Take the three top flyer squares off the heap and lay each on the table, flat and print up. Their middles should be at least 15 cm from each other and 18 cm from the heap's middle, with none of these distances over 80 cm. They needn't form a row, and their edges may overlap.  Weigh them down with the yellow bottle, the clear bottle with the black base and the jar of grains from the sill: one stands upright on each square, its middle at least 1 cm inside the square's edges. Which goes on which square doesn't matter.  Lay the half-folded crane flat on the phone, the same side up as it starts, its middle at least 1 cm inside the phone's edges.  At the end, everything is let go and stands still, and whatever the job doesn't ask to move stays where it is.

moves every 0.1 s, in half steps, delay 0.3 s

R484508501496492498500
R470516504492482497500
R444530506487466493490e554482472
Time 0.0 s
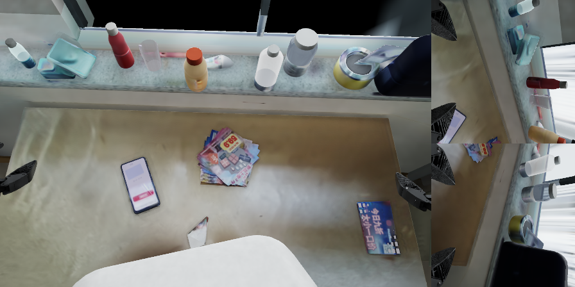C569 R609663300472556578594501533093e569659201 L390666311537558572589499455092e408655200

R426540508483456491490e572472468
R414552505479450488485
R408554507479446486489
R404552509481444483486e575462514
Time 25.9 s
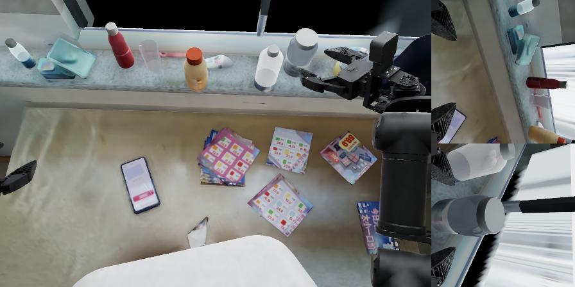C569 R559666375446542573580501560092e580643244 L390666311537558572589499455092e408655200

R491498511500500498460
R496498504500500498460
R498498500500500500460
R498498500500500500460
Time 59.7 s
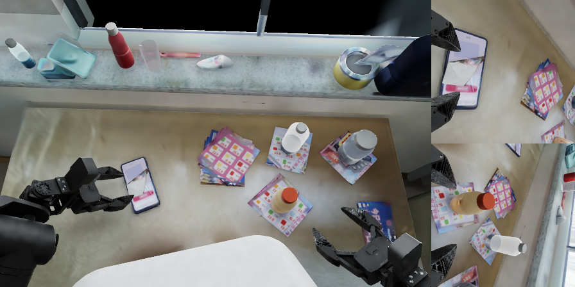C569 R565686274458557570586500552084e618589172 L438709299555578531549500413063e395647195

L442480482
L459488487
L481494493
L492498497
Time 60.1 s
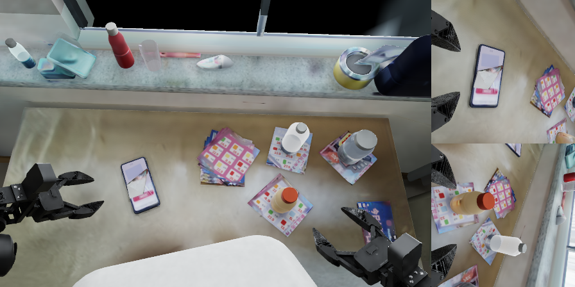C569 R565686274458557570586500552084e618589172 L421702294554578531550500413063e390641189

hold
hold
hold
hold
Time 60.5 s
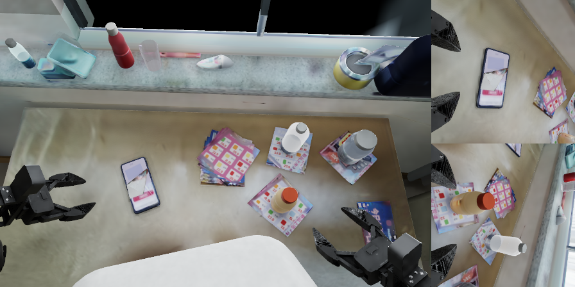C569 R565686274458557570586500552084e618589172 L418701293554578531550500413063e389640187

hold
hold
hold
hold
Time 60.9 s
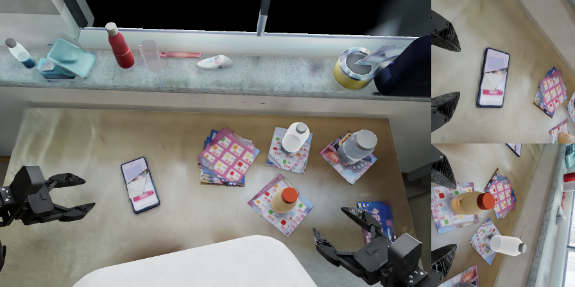C569 R565686274458557570586500552084e618589172 L418701292554578531550500413063e389640187

hold
hold
hold
hold
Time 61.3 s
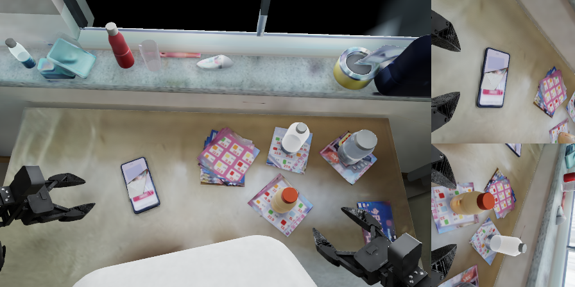C569 R565686274458557570586500552084e618589172 L418701292554578531550500413063e389639187

hold
hold
hold
hold
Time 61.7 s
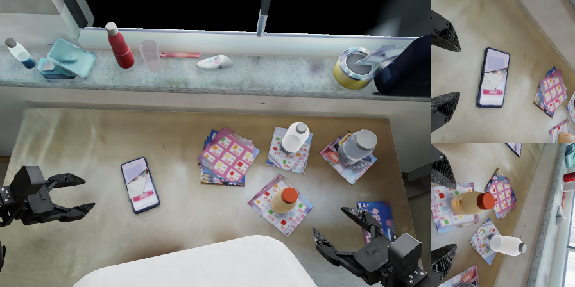C569 R565686274458557570586500552084e618589172 L418701292554578531550500413063e389639187

done
